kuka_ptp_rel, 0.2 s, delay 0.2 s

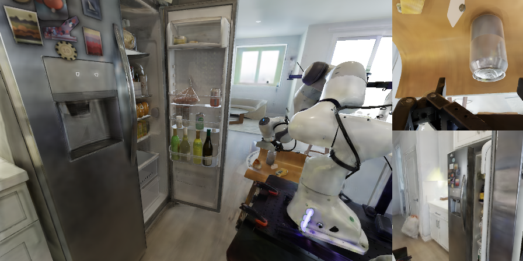R joints -92 47 28 -107 -110 141 122, 242 -648 752, -17 -63 -76, 97 -24 -2, 88. Camera 80 633 1254, 55 -78 -30, -81 -58 2

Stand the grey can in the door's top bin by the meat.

PTP_REL {A1 -0.34, A2 0.62, A3 0.42, A4 1.15, A5 1.60, A6 0.61, A7 -2.58}
GRIP(88.2)
